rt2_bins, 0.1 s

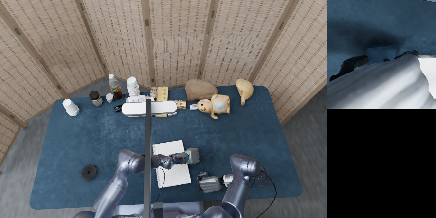R 237 -252 30, 36 7 -93, -18 98 0, 49, tips 14 81 123, 14 121 149, -9 77 98, -18 85 79, -40 99 85. L 348 -147 23, 4 39 -92, 31 -88 -36, 39, tips -18 88 112, -3 123 140, 9 86 83, 29 82 79, 45 94 67. Camera -15 -37 1269, 50 1 -87, -1 -100 -2

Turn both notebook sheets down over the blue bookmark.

0 128 128 128 128 128 128 166 128 128 128 128 128 128 128 128 128 128 128 128 128 128 128 128 128 127 128 128 128 159 128 128 128 128 128 128 128 128 128 128 128 128 128 128 128
